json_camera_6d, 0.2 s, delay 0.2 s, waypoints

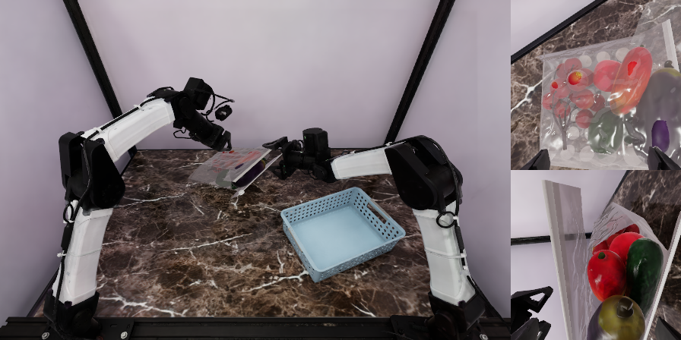R 46 -46 845, -79 -13 60, 24 84 49, 88. L -119 -86 807, 36 33 87, 80 37 -47, 73. Camera 658, -1 -77 -64
{"right": {"position": [0.046, -0.046, 0.845], "rotation": [0.565, -0.530, 0.632, 0.238, 0.838, 0.490], "gripper": 0.088}, "left": {"position": [-0.119, -0.086, 0.807], "rotation": [0.479, -0.868, 0.131, 0.800, 0.370, -0.472], "gripper": 0.073}}

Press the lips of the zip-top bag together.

{"right": {"position": [0.047, -0.040, 0.850], "rotation": [0.571, -0.523, 0.632, 0.249, 0.845, 0.474], "gripper": 0.087}, "left": {"position": [-0.118, -0.083, 0.809], "rotation": [0.484, -0.864, 0.140, 0.800, 0.372, -0.471], "gripper": 0.073}}
